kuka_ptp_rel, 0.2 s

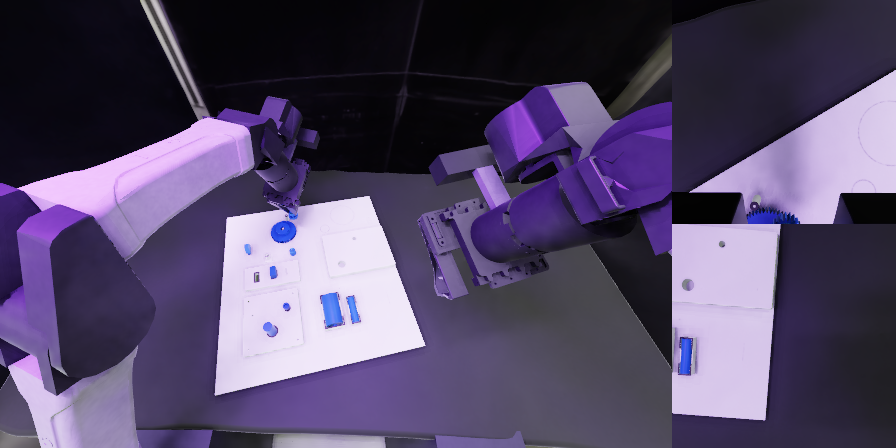R joints 11 81 82 -74 -1 -5, 248 -200 185, 28 8 -96, 29 -96 1, 74. L joints -19 128 113 -51 0 0, 467 87 68, 39 -14 -91, -32 -95 0, 13. Camera 121 -17 510, 57 0 -82, 1 -100 0

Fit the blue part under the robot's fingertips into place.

L: PTP_REL {A1 1.24, A2 -0.37, A3 -1.11, A4 1.47, A5 0.02, A6 -0.30}
L: GRIP(0.4)
